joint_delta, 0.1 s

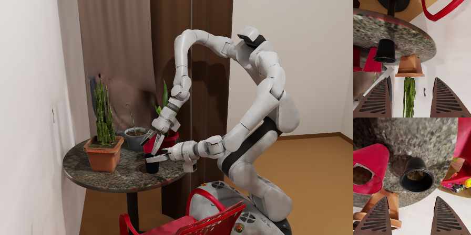R joints 64 4 -145 -98 -13 -17 32, 611 53 133, 59 11 -80, -19 98 0, 118. L joints -32 68 132 -77 98 32 35, 616 220 171, 55 -75 -36, 80 59 0, 111. Camera 1030 1619 895, -33 -88 -34, -94 35 0

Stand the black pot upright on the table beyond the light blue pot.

R504502504491502492507502 L500500500500500500500501
